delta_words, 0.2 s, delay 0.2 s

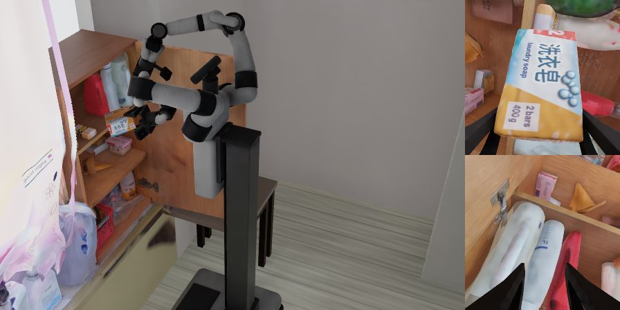R -379 1084 2137, -36 86 35, -21 30 -93, 38. L -411 1198 1990, -91 28 30, -31 -95 -6, 67. Camera 1545, 0 56 83, 100 0 0

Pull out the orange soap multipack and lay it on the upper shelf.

R left 1 up 46 away 23 tipnear 5 cw 14 tipleft 11 open 1 L left 41 up 14 away 30 tipnear 2 cw 18 tipleft 10 close 27
